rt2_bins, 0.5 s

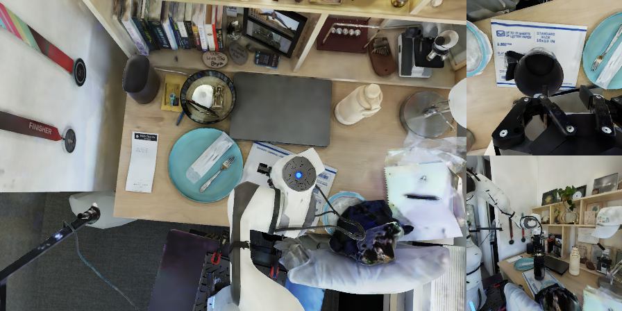R 461 -29 235, 2 0 -100, 8 100 0, 57. Camera 392 91 1285, 9 2 -100, 22 -97 0

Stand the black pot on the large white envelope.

0 126 127 134 128 128 128 93
